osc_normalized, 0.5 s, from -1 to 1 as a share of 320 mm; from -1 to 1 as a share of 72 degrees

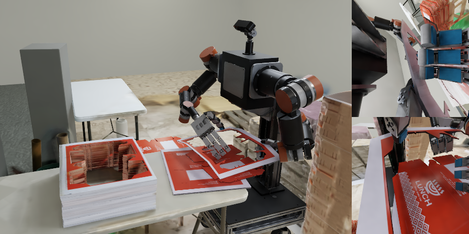R 178 48 102, -71 -18 -68, -40 -70 60, 142, tips -101 -33 150, -164 -201 126, -135 -219 124, -108 -241 120. L 48 241 118, 50 -61 62, 50 -38 -78, 0, tips -99 72 131, -80 85 110, -49 88 91, -24 102 78. Camera 1035 1614 867, -32 -88 -34, -94 34 0

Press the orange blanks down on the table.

[-0.006, -0.019, 0.114, 0.037, -0.002, 0.000, 0.41, 0.007, -0.084, -0.032, 0.182, 0.249, 0.043, 0.170, 0.250, 0.038, 0.165, 0.262, 0.046, 0.000, 0.000, 0.000, 0.000, 0.000, 0.000, 1.00, 0.000, 0.000, 0.000, 0.000, 0.000, 0.000, 0.000, 0.000, 0.000, 0.000, 0.000, 0.000]
